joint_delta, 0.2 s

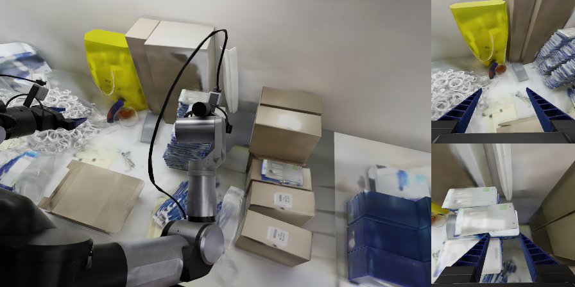R joints -36 -34 3 -95 -32 71 -77, 576 -274 249, 73 11 -67, 10 -99 -5, 64. L joints -8 8 8 -139 15 83 93, 441 219 282, 82 -13 -56, -16 -99 0, 103. Camera 44 -438 918, 55 17 -82, 29 -96 0

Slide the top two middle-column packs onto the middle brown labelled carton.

R523494492458497518509485
